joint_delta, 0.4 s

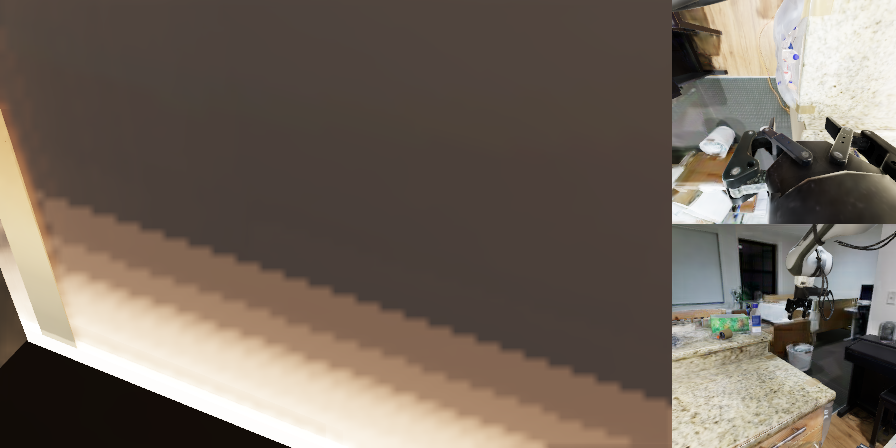R joints 1 8 -12 -112 6 134 -13, 635 -110 237, 23 0 -97, 0 100 0, 88. Camera 129 945 849, 31 -68 -66, -91 -41 0

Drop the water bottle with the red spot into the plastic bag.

done
